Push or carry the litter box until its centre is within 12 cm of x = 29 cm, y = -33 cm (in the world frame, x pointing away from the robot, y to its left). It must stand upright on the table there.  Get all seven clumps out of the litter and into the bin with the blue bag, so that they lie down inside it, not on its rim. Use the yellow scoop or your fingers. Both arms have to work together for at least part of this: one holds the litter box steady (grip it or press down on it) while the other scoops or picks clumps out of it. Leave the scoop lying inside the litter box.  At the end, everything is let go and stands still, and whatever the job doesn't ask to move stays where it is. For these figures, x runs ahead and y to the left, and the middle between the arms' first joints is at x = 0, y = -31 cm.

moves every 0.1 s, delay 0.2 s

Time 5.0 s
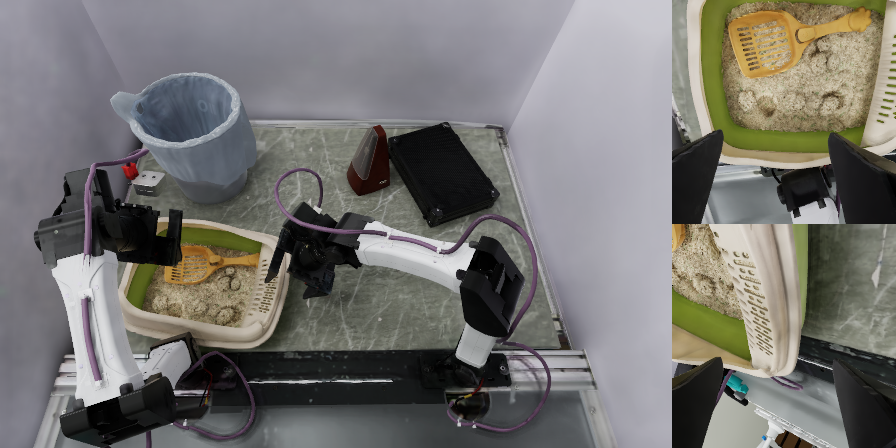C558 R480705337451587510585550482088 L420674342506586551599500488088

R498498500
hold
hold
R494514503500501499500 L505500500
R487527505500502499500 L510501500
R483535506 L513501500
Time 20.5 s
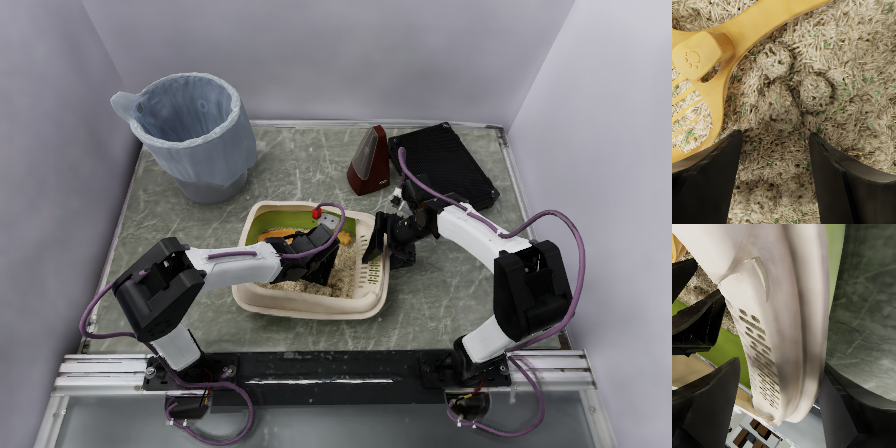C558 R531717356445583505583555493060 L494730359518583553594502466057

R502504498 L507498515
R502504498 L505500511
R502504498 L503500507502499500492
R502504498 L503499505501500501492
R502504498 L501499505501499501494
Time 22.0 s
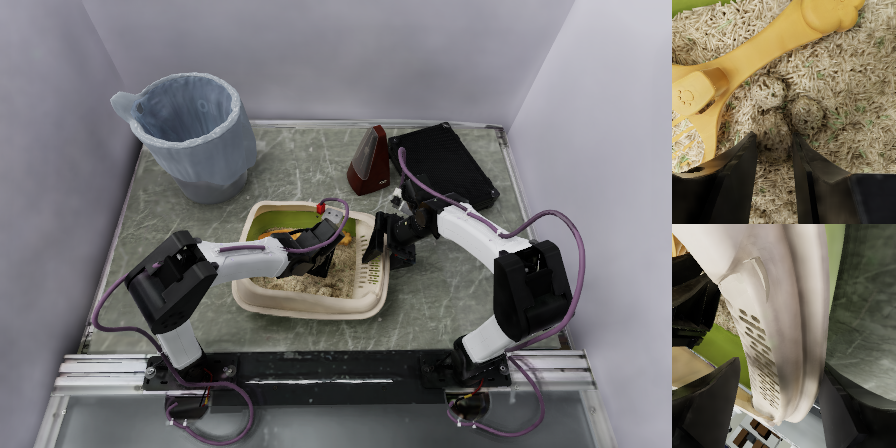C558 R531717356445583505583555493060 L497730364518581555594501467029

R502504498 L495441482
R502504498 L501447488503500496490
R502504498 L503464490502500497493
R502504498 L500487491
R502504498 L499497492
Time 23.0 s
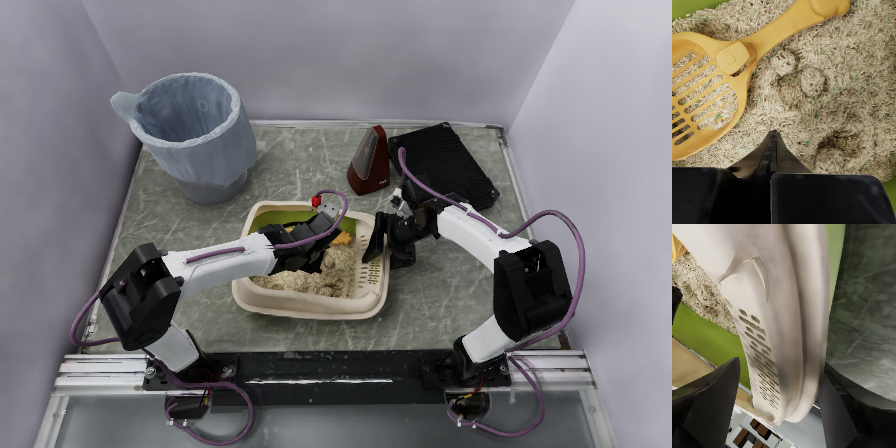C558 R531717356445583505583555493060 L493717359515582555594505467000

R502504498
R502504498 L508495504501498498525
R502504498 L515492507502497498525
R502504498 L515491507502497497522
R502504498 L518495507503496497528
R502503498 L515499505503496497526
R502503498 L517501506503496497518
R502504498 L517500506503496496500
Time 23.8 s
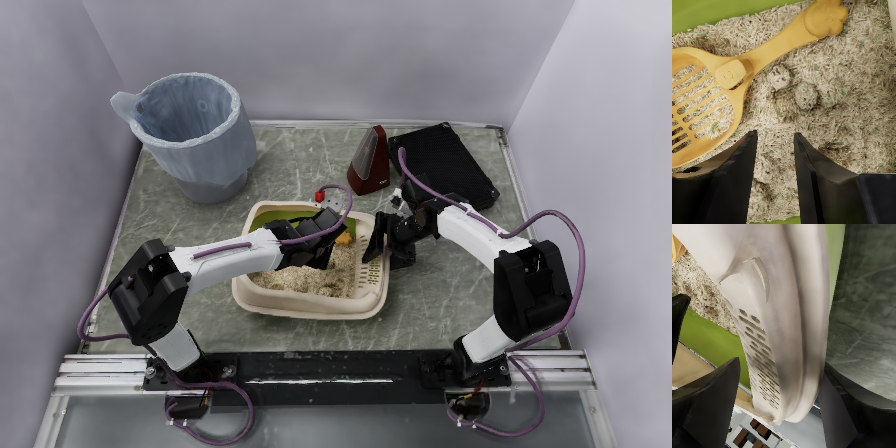C558 R531717356445583505583555493060 L496716362514581557595505470049

R502504498 L517497508503496495500
R502503498 L518494508504496494500
R502503498 L518495508504496494500
R502503498 L517496507504497495500
R502504498 L516496506504497495500
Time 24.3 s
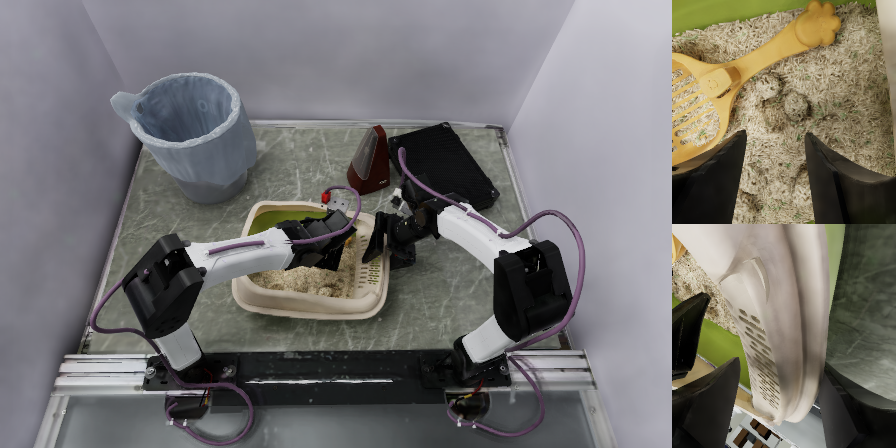C558 R531717356445583505583555493060 L499718364512580558596505473050

R502504498 L513495505503498495500
R502503498 L511494504503498495500
R502503498 L510493504503499496500
R502504498 L510493503503499496500
R502503498 L509494503502499496500
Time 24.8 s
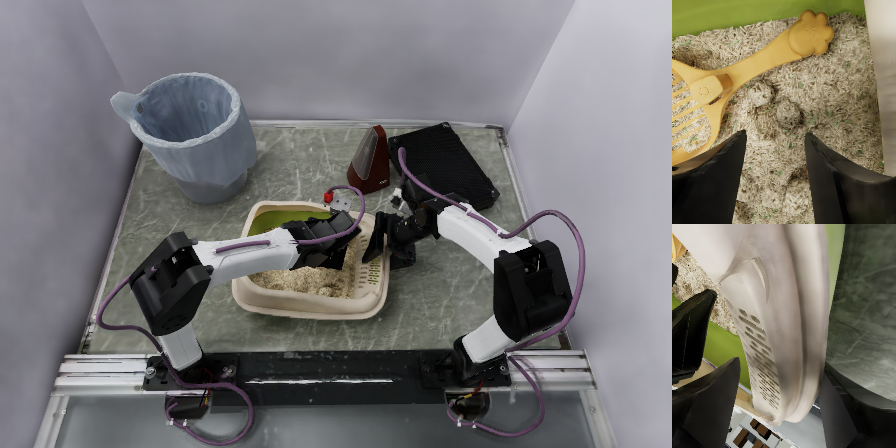C558 R531717356445583505583555493060 L501719364511579560597505476050

R502504498 L509495503502499496500
R502503498 L508495502502500497500
R502503498 L506497501
R502503498 L503498501
R502503498
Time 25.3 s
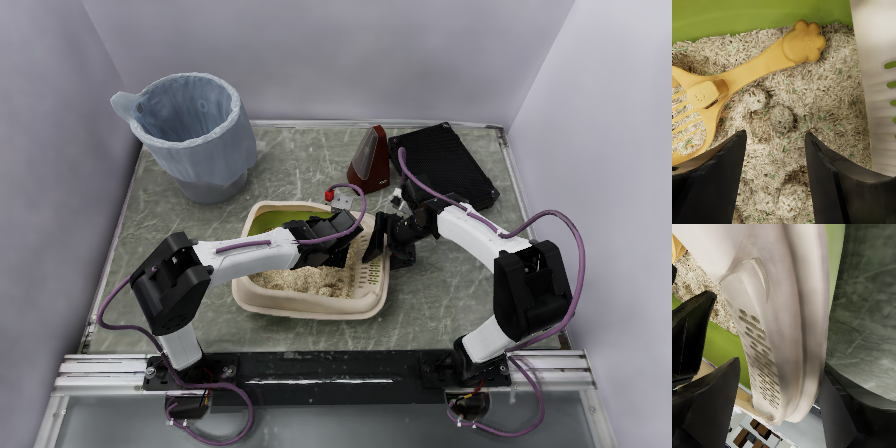C558 R531717356445583505583555493060 L503717365513578561597503476050

R502503498
R502503498
R502503498
R502503498
R502504498 L498513496
R502503498 L497522494
R502503498 L496529492
R502503498 L493530491
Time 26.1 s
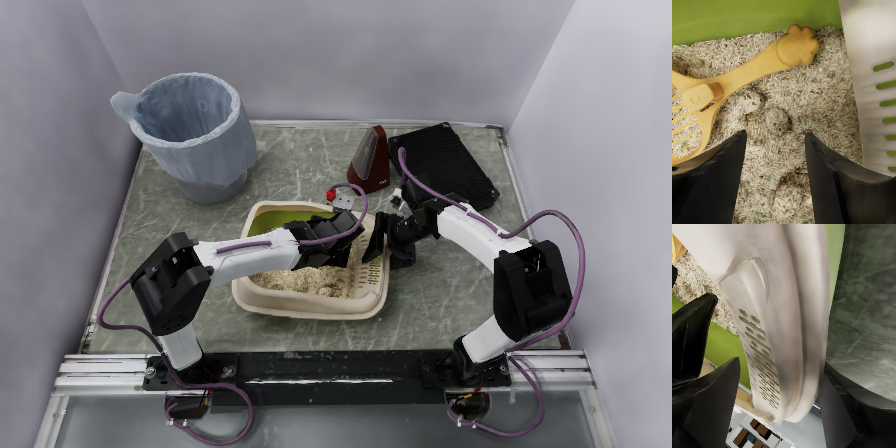C558 R531717356445583505583555493060 L505717366515576563597501476050

R502503498 L493528493
R502503498 L495523495
R502503498 L495520496
R502503498 L494519497
R502503498 L494518498
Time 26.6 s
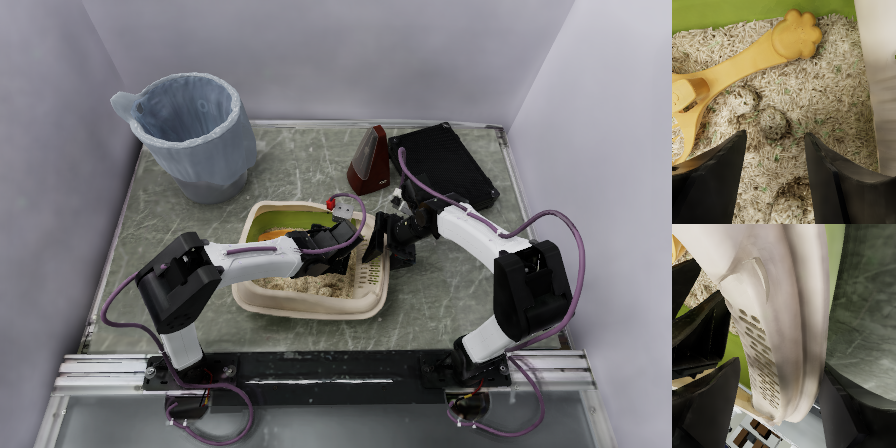C558 R531717356445583505583555493060 L504725364515577563597501476050

R502503498 L494516499
R502503498 L494515500
R502503498 L493514500
R502503498 L493513500
R502503498 L492512500
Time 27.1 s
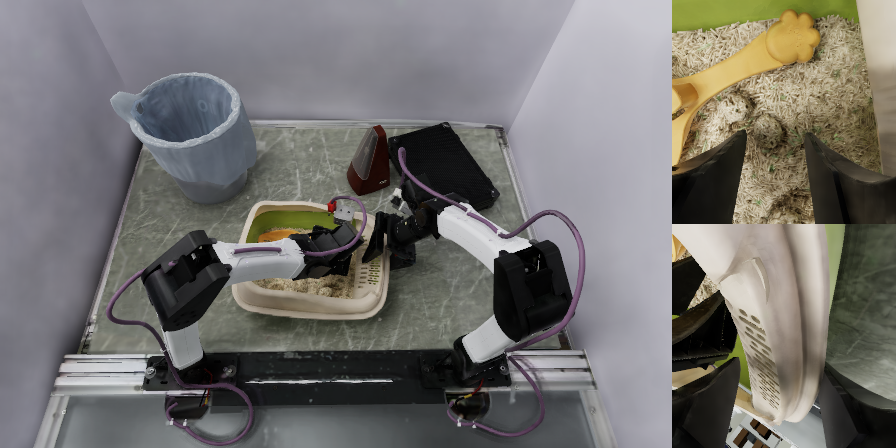C558 R531717356445583505583555493060 L506727365515576563597501476050

R502503498 L492512499
R502503498 L492511499
R502503498 L491510498
R502503498 L490510498498500502500
R502503498 L490509498498500502500
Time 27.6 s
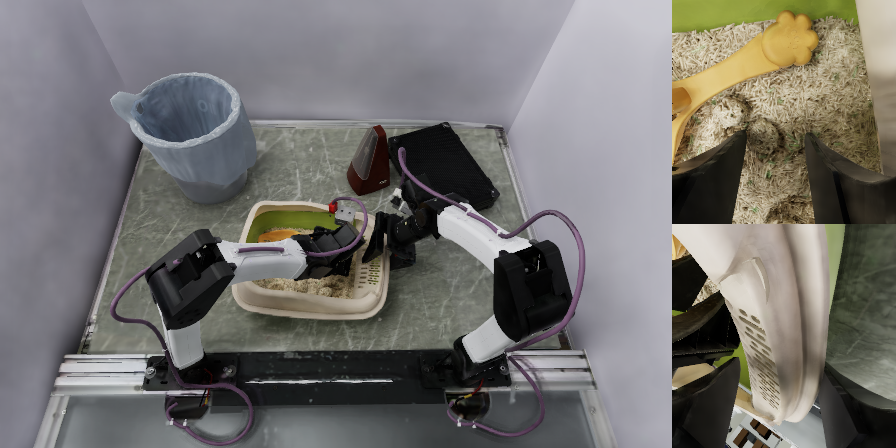C558 R531717356445583505583555493060 L506728366515576563597500476050

R502503498 L490509498498500502500
R502503498 L489509497498500503500
R502503498 L490509497498500503500
R502503498 L493506497498501502500
R502503498 L497503498
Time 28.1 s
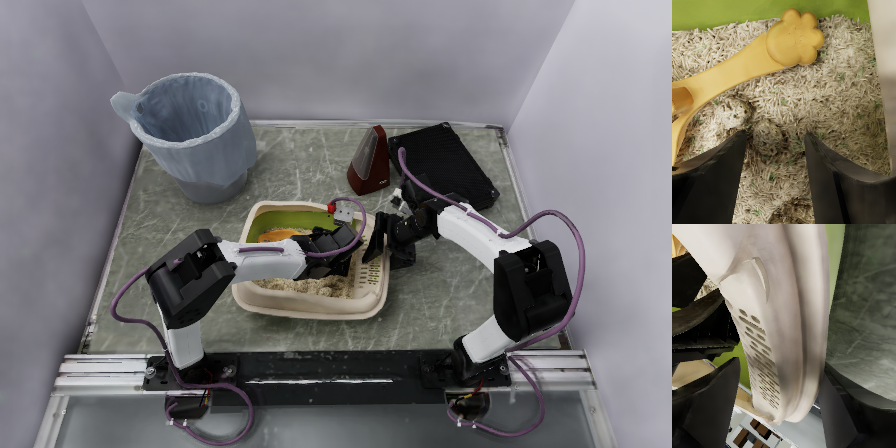C558 R531717356445583505583555493060 L505730366514577563597501477050

R502503498 L498502498
R502503498 L498502498
R502503498 L498502498
R502503498 L498502498
R502503498 L498502497
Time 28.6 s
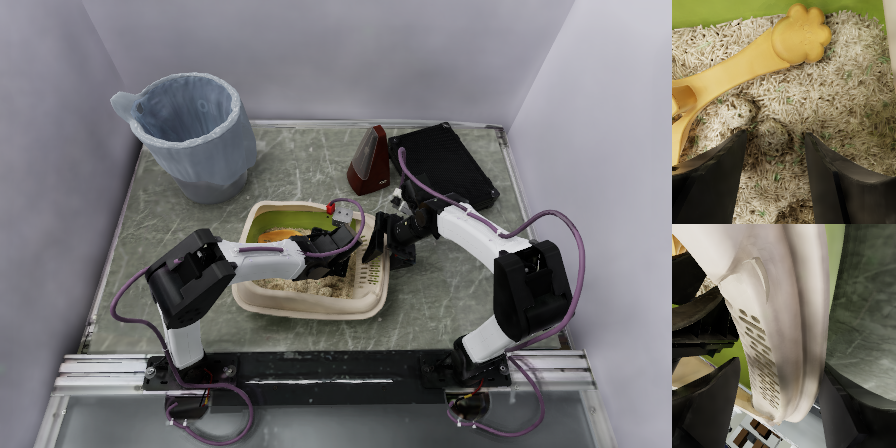C558 R531717356445583505583555493060 L504730366514577563597502476050

R502503498 L498502497
R502503498 L498502498
R502503498 L498502498
R502503498 L498502498
R502503498 L498502498
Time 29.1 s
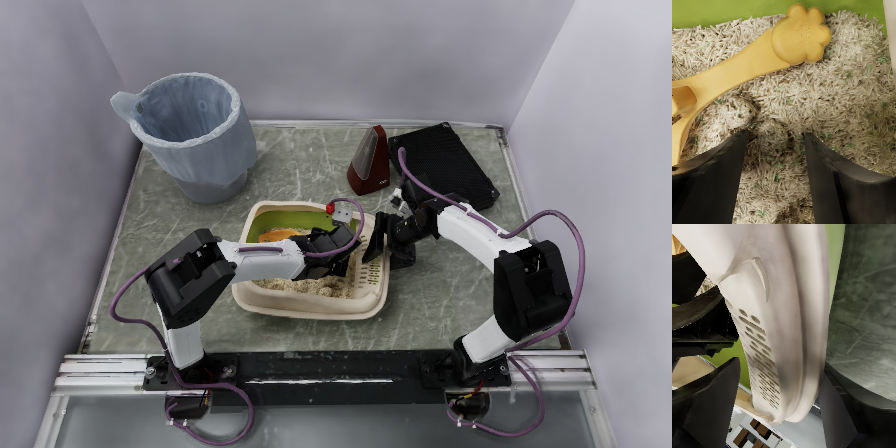C558 R531717356445583505583555493060 L504730366515577562597501476050

R502503498 L498503498499500501492
R502503498 L498503498499500501492
R502503498 L498503498499500501476
R502503498 L497503498499499502481
R502503498 L496503499500499502487
R502503498 L496503499
R502503498 L497503500
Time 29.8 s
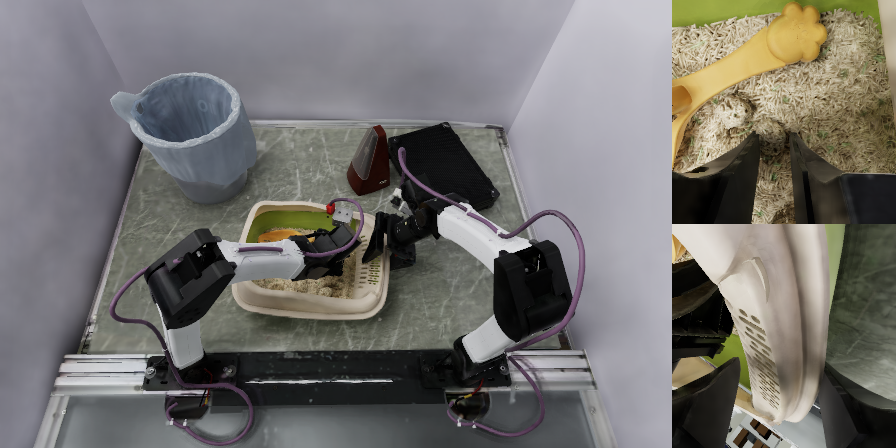C558 R531717356445583505583555493060 L505730365516577562597500475025

R502503498 L497503500
R502503498 L497502500500499502474
R502503498 L497502500500499502474
R502503498 L497500500500500502482
R502503498 L497499500500500502481
R502503498 L497489497500500502481
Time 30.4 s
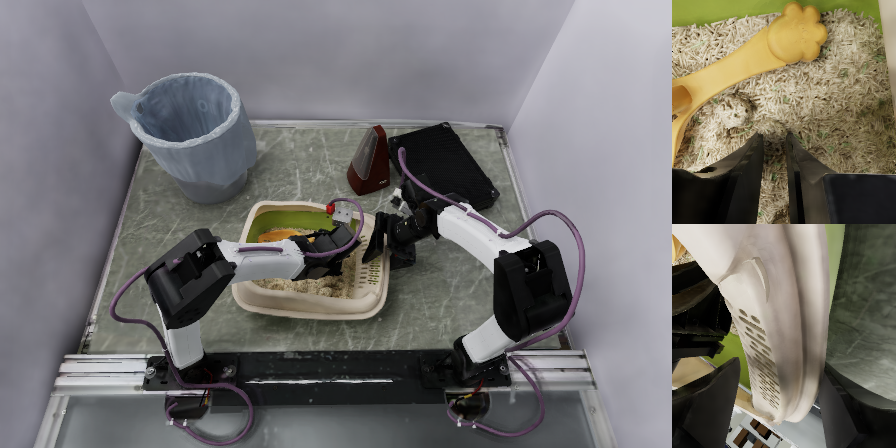C558 R531717356445583505583555493060 L505730365516577562597500476019

R502503498 L496479494
R502503498 L496461493
R502503498 L500443493
R502503498 L508445498503501496490
R502503498 L517449505506500491490
R502503498 L519462507506500490490
R502503498 L520470508506500490490
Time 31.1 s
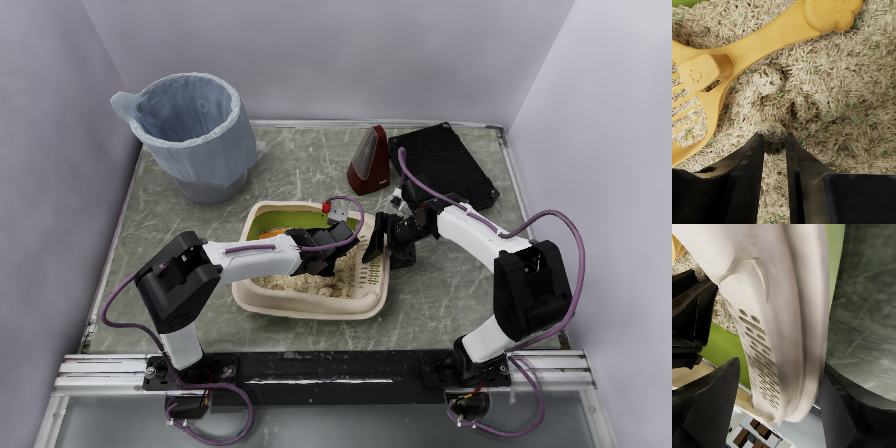C558 R531717356445583505583555493060 L498725362506582557597509476019

R502503498 L523470510506500489490
R502503498 L525469511507500488490
R502503498 L524472511507500488490
R502503498 L517479507505500490490
R502503498 L510487505503500493490
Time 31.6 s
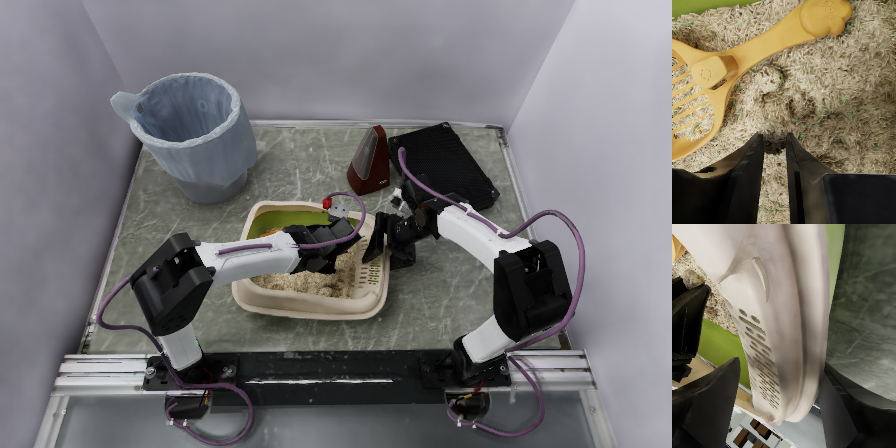C558 R531717356445583505583555493060 L500719362509580559597507476019

R502503498 L506494503502500496490
R502503498 L504499502
R502503498 L503501500
R502503498
R502503498 L499502499
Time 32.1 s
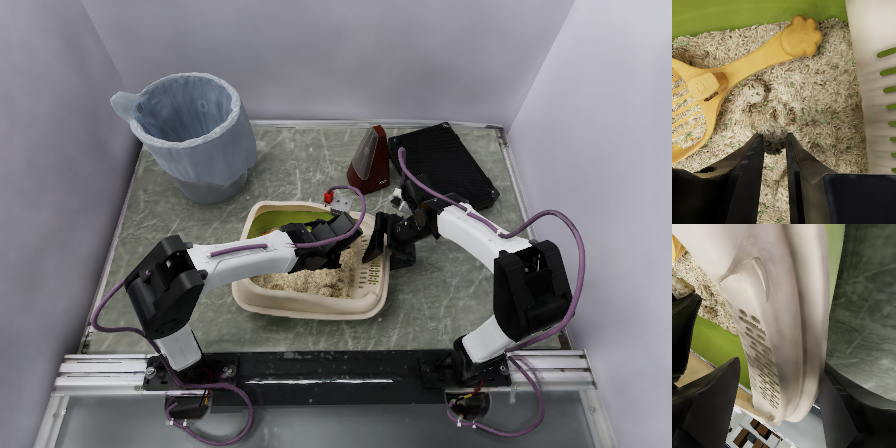C558 R531717356445583505583555493060 L503716364514577562597502476019

R502503498 L499503499
R502503498 L499503499
R502503498 L499503499
R502503498 L499503498
R502503498 L499503499
R502503498 L499503498
R502503498 L499502499
R502503498 L497491500
R502503498 L494480502
R502503498 L485460509500499501490
R502503498 L477441515501498500490
R502503498 L464432522502497500490
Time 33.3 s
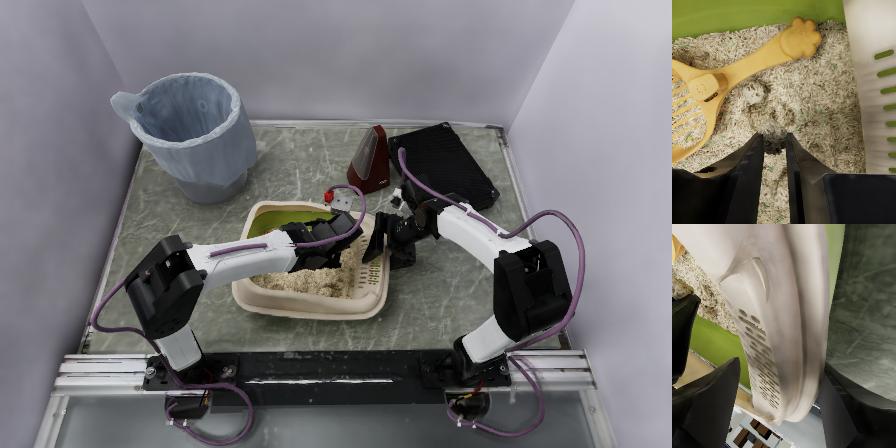C558 R531717356445583505583555493060 L503713364514577562597502476019

R502503498 L455434523502497501490
R502503498 L449443521501498503490
R502503498 L448451519499499505490
R502503498 L447455520499499505490
R502503498 L446455521500500505490
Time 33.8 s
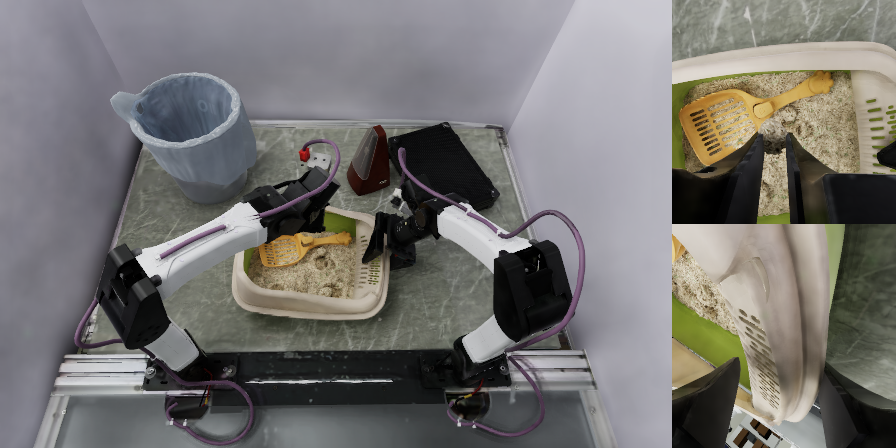C558 R531717356445583505583555493060 L490687375512572568599498484019

R502503498 L445457521501500504490
R502503498 L445457522501500503490
R502503498 L451464519501500503490
R502503498 L458470517501501502490
R502503498 L464478515500502503490
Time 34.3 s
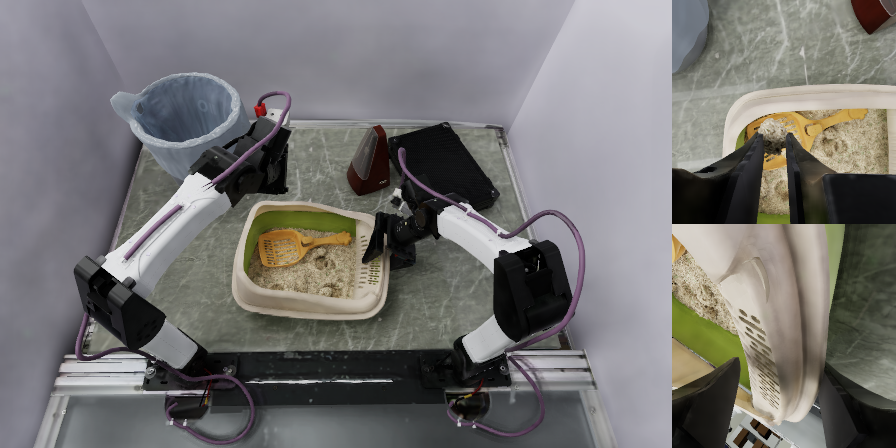C558 R531717356445583505583555493060 L469669387506569572600500492019

R502503498 L476488510498503503490
R502503498 L476489514499503502490
R502503498 L475492518499502502490
R502503498 L469491523499501502490
R502503498 L476493519
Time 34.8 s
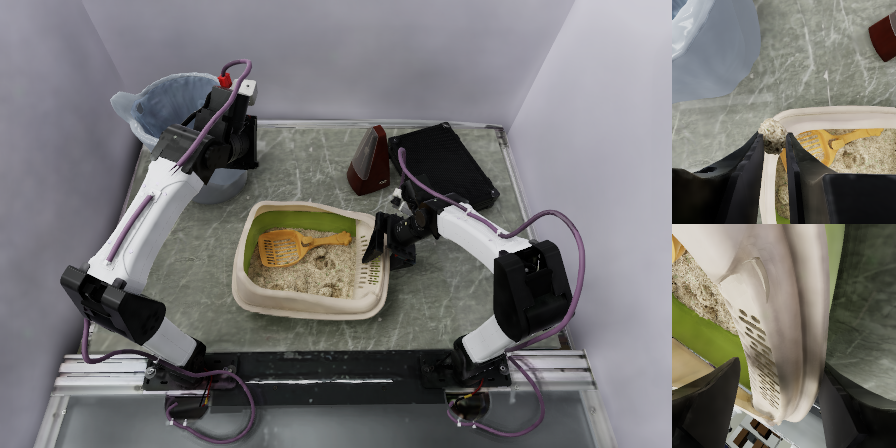C558 R531717356445583505583555493060 L458660393505566575600500493019

R502503498 L477493520500501501490
R502503498 L476494521500502501490
R502503498 L471492525501501501490
R502503498 L475494522
R502503498 L481497519500501501490
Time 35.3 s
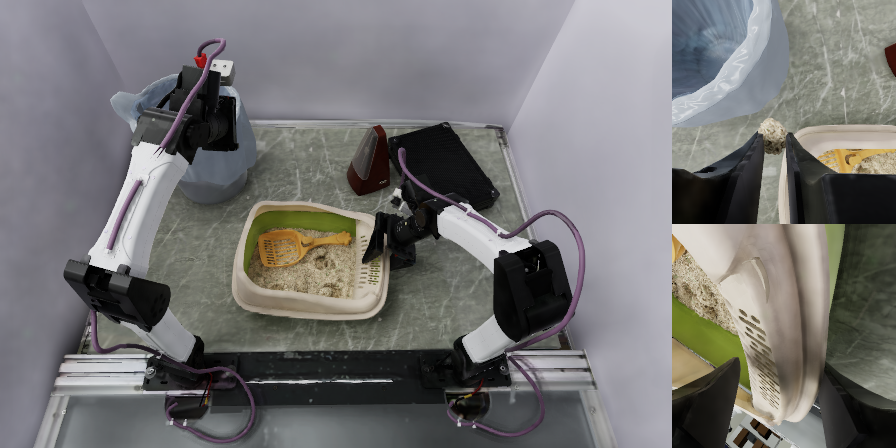C558 R531717356445583505583555493060 L446655402502564577600501497019

R502503498 L486500517
R502503498 L486500517500502500490
R502503498 L486501516
R502503498 L488502513
R502503498 L491500512500501500490
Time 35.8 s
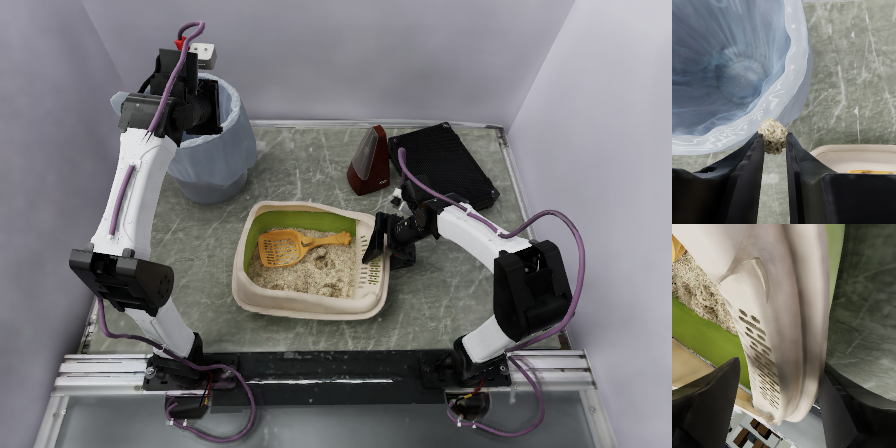C558 R531717356445583505583555493060 L440653408500562578600501499019

R502503498 L492501510
R502503499 L492502509
R502503499 L492501510
R502503498 L491502510499501500490
R502503498 L493503508
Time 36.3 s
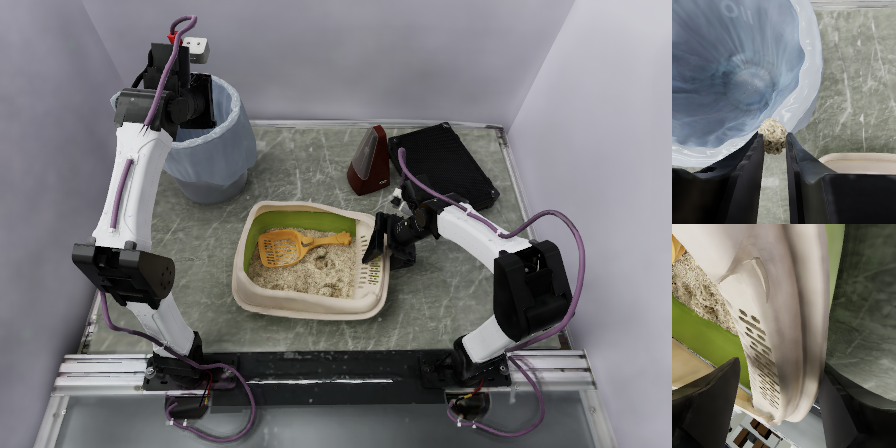C558 R531717356445583505583555493060 L437652412499561579600501500019

R502503498 L495504505
R502503499 L497504503
R502503499 L498503503
R502503499 L498504502
R502503498 L498504502
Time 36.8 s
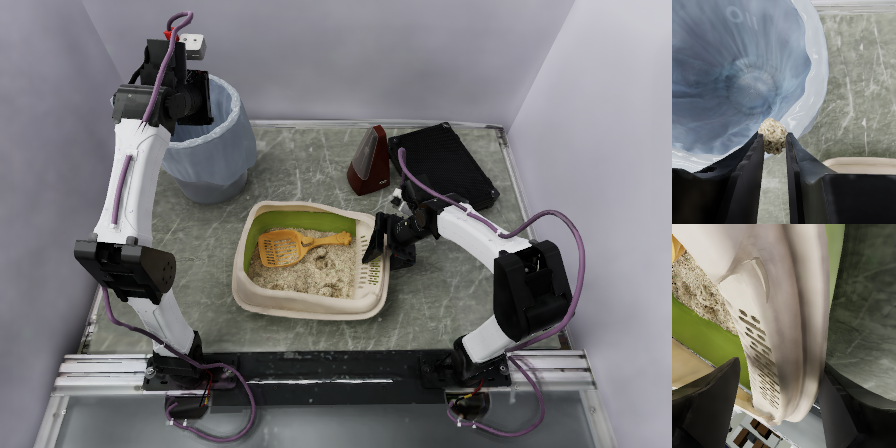C558 R531717356445584505583555493060 L435652413499561579600501500019

R502503498 L498504502
R502503498 L498503502
R502503499
R502503499
R502503499
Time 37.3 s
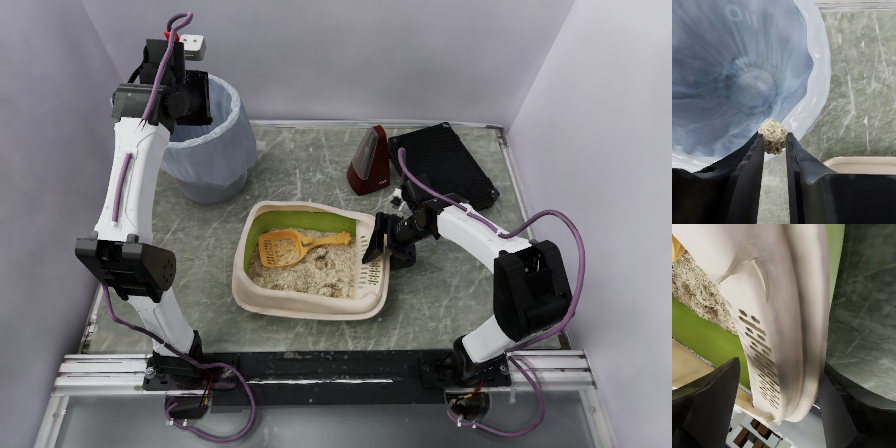C558 R531717356445584505583555493060 L435654414500562578600501499019

R502503498
R502503498
R502503498
R502503499
R502503499 L495503507
R502503499 L490507515498499500490
R501502499 L483515525497498500490
R501503499 L478524532495498501490
R501502499 L479530528494499501490
R502502499 L481532526494499500490
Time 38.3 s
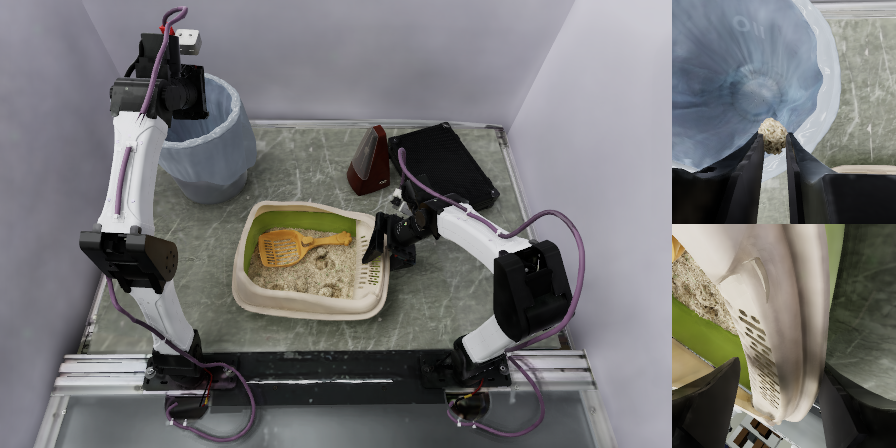C558 R531717356445584505583555493060 L430655420499563578600501501019

R502502499 L482530525495500500490
R502502499 L484526524497500500490
R501502499 L485529524497499500490
R501502499 L486533524497499500490
R501502499 L487531525498499500490
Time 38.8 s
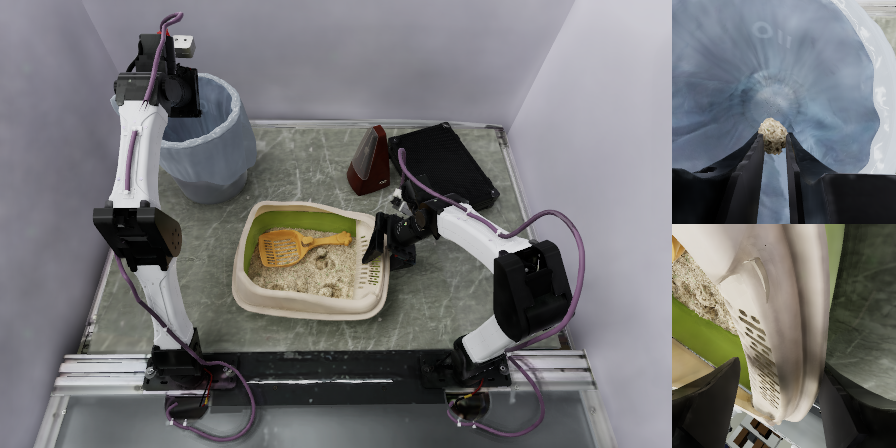C558 R531717356445584505583555493060 L422668430496569573600501504019

R502502499 L488532526499499500490
R502502499 L490532525500499500490
R502502499 L492530523500499500490
R501502499 L495522518
R501502499 L497524515
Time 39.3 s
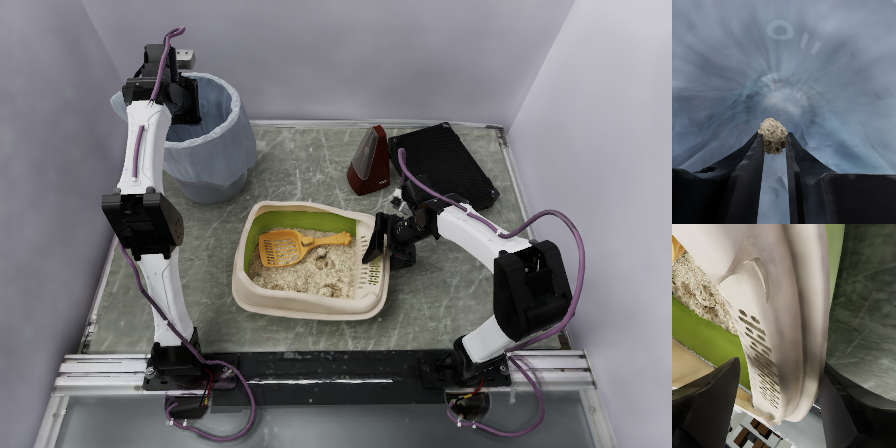C558 R531717356445584505583555493060 L417681437495572569600502506019

R501502499 L499523512500499500490
R501502499 L499523510
R502502499 L499523509499499500490
R502502499 L500523508
R501502500 L500521507498499499490
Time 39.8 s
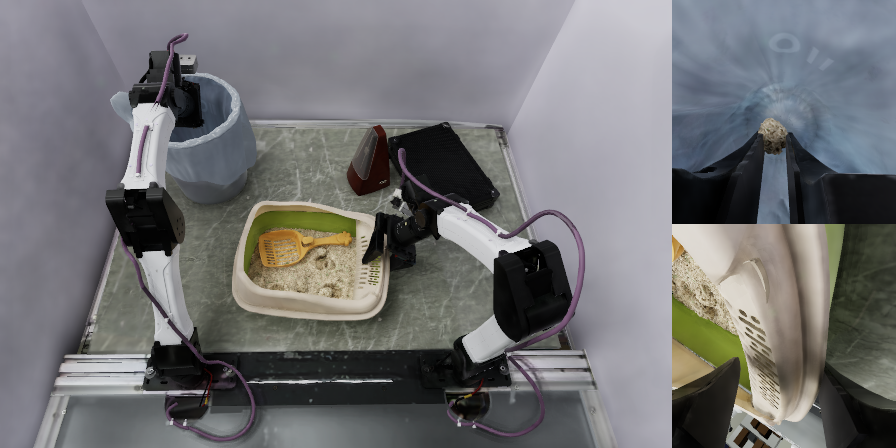C558 R531717356445584505583555493060 L417687440495573569600502506019

L500521506
R500500502 L501521506
R500499503 L501520506498498499490
R499499504 L500518505
R499499503 L500517503
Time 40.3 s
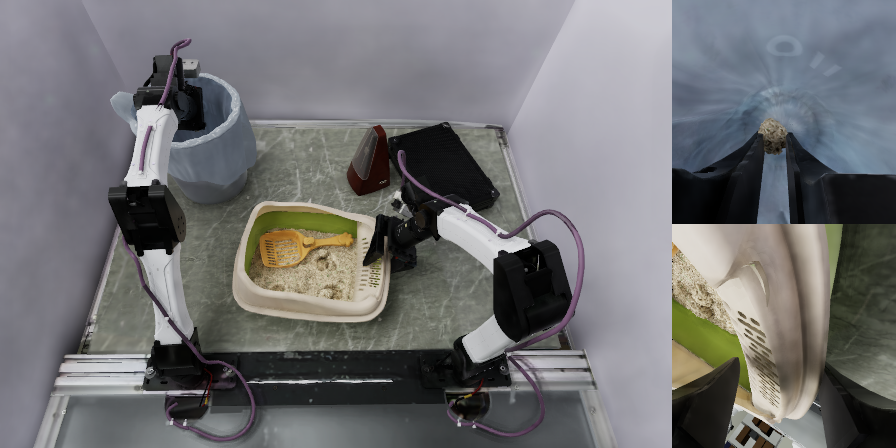C558 R532718355446584503584554492060 L417691442495573568600501506019

R499499503 L501514503
R499499504 L501511502
R499499503 L501511502
R499499503 L501511501
R499499503 L501511501
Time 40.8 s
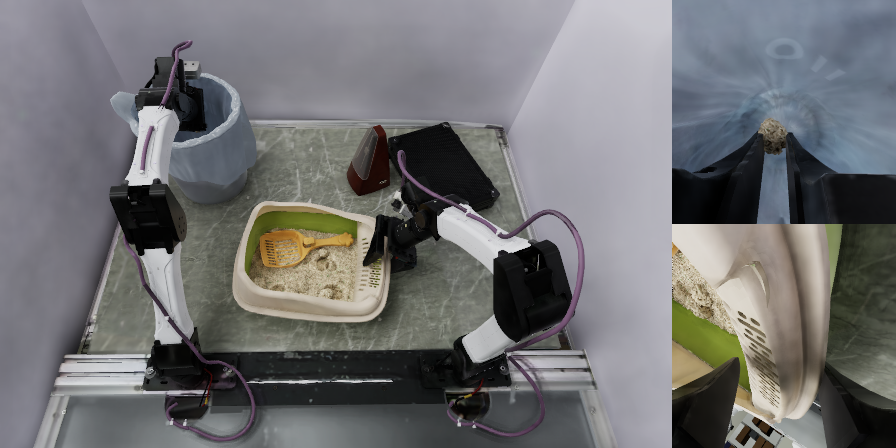C558 R532718354446584503584554492060 L417692443495573568600501506019

R499499503 L501511501
R499499503 L501507501
R499499503 L500503501
R499499503
R499499503
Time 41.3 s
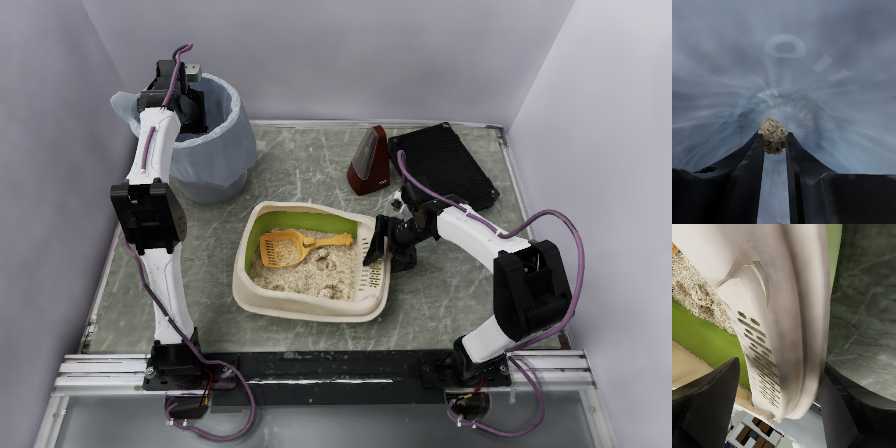C558 R532718354446584503584554492060 L417695443495574567600500507019

R499499503
R499499503
R499499503
R499499503
R499499503 L501501499500501501518
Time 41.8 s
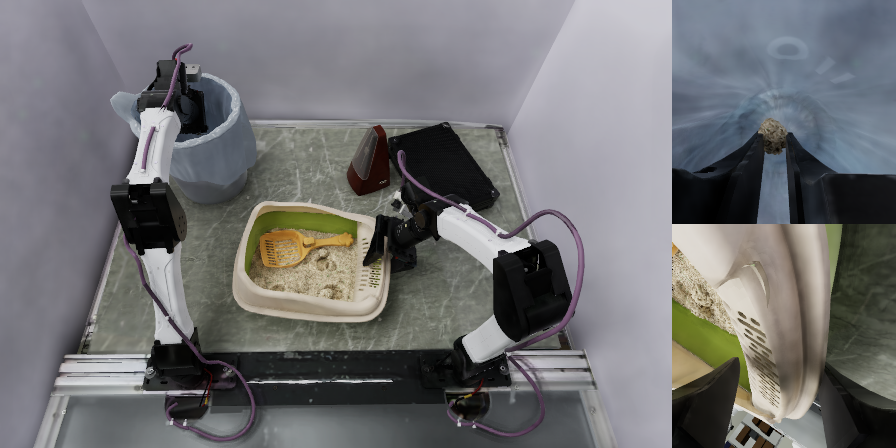C558 R532718354446584503584554492060 L416695443494574567600501508019

R499499503 L501501499500501501518
R499499503 L501500500500501501516
R499499503 L500494501
R499499503 L500492501
R499499503 L500492501
R499499503 L500493501
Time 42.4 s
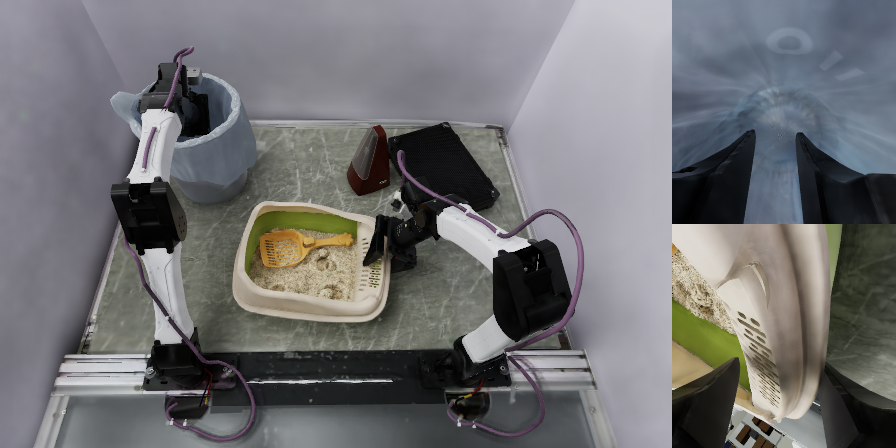C558 R532718354446584503584554492060 L416697442494575566600501508036

R499499503 L500479498503500500500
R499499503 L499465494504500500500
R499499502 L504445485506500500500
R499499503 L508432476507501501500
R499499502 L515426463507501500500
R499499502 L512438468506500500500
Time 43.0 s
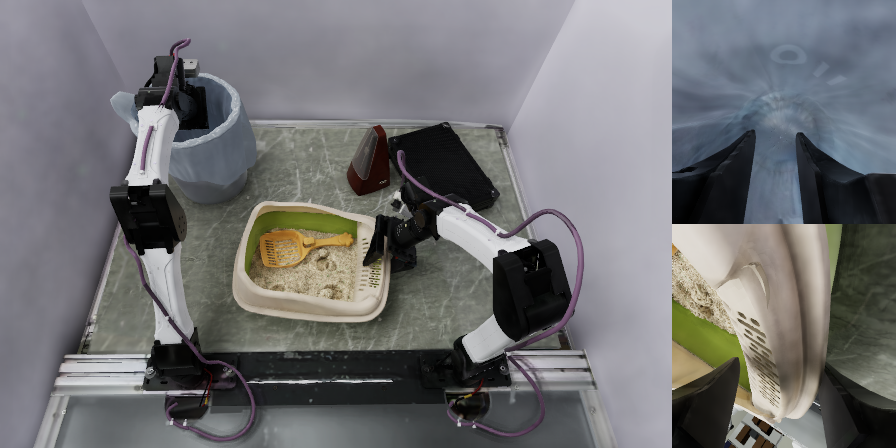C558 R532718354446584503584554492060 L416688442494572569600501508036

R499499502 L517436465506500500500
R499499502 L524446460504500500500
R499499503 L531453453502499499500
R499499502 L535462450501498499505
R499499502 L534470450501498498505
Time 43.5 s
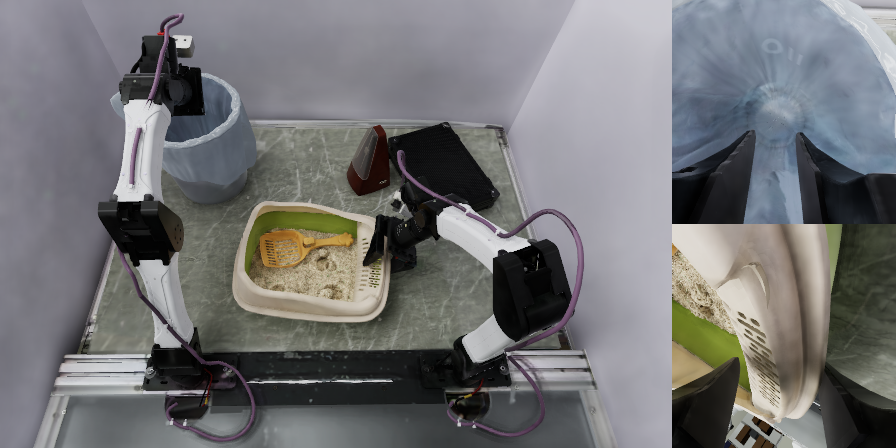C558 R532718354447584503584554492060 L424665432494565576600503506036

R499499502 L529481455500497498500
R499499503 L517495468498496499500
R500499503 L517503472497495499506
R500499502 L520509471497495499506
R499499502 L527510465497495499505
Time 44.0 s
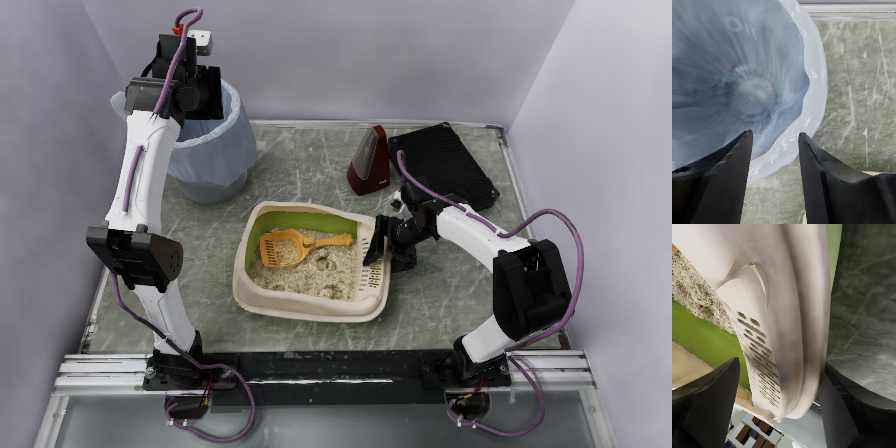C558 R532718354447584503584554492060 L437654418496562579600502503041

R499499502 L523502472500496498500
R499499502 L522499475502496498506
R500499502 L520506477502495498505
L522516474500494499500
L518514480500495499500
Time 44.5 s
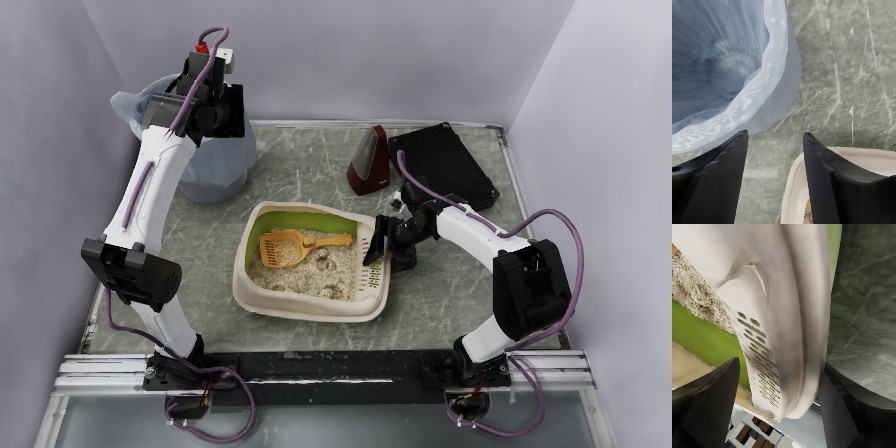C558 R532718354447584503584554492060 L448657407495564577600503504051

L521513481501496498500
L519515482502495498500
L521521478501494498500
L516516483501494498500
L519517484502495498500
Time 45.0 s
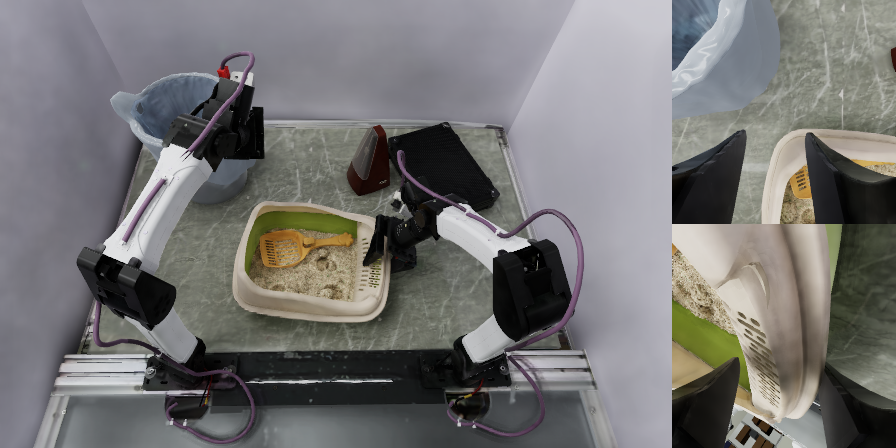C558 R532718354447584503584553492060 L458665398494566575600505504051

L517520485502494498500
L519527481501494498500
L515520485501495498500
L517520485501495498500
L516522485501494498500
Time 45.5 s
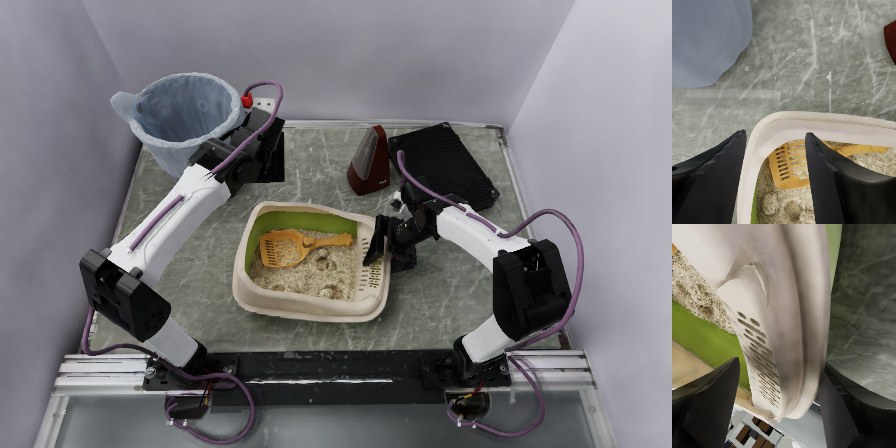C558 R532718354447584503584553492060 L469674390495567574600505502051

L518528482501494499500
L513523485501494499500
L515523485501495499500
L515524486501494498500
L517530483500494499500
